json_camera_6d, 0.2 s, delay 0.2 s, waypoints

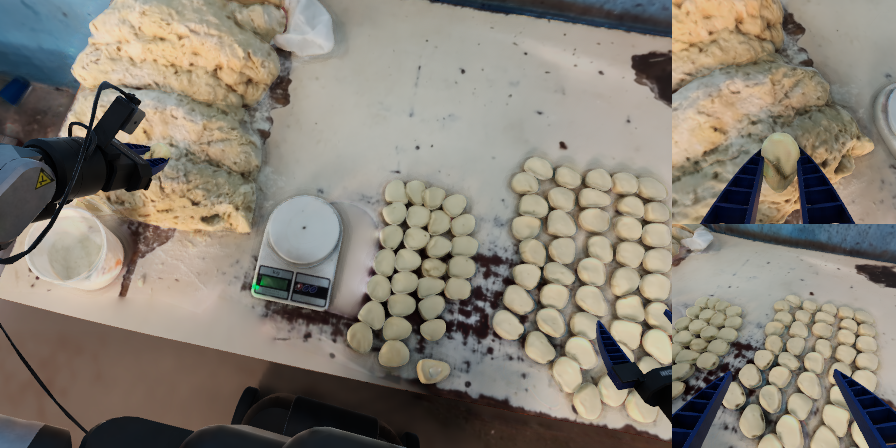R 451 152 664, -13 -61 78, 99 -15 4, 102. L -324 -121 798, 34 -23 91, 82 54 -16, 28. Camera 892, 0 -29 -96
{"right": {"position": [0.451, 0.152, 0.664], "rotation": [-0.092, -0.774, -0.626, 0.988, -0.151, 0.042], "gripper": 0.102}, "left": {"position": [-0.324, -0.121, 0.798], "rotation": [0.460, -0.806, -0.373, 0.822, 0.545, -0.165], "gripper": 0.028}}

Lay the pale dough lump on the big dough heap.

{"right": {"position": [0.451, 0.152, 0.664], "rotation": [-0.092, -0.774, -0.626, 0.988, -0.151, 0.042], "gripper": 0.102}, "left": {"position": [-0.359, -0.104, 0.835], "rotation": [0.449, -0.818, -0.359, 0.834, 0.528, -0.160], "gripper": 0.029}}
